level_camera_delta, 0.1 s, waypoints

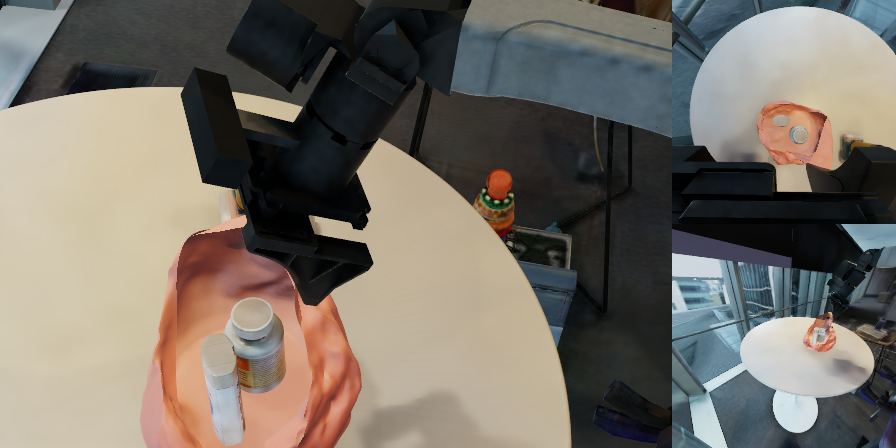R -25 602 503, -48 87 -12, -26 -1 97, 72. Camera 818, 0 74 67, 100 0 0

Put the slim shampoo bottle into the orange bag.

R502494499499499501502
